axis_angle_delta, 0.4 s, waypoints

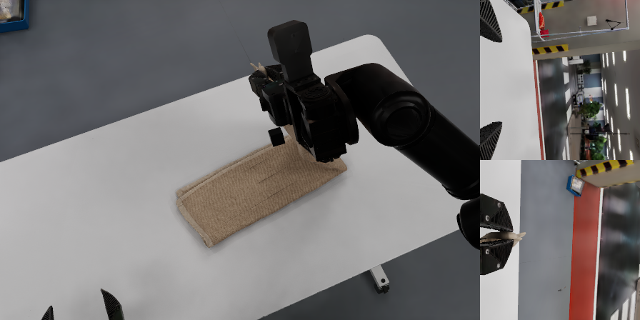R 612 -176 375, 81 -4 -58, -1 -100 6, 10. L 442 289 120, 99 -3 -10, -4 -100 -6, 95. Camera 158 55 1064, 41 -16 -90, -38 -93 0

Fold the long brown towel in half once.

right position: -0.2 5.3 -4.5; rotation: -0.85 0.49 0.21 1.0; gripper: 0.0
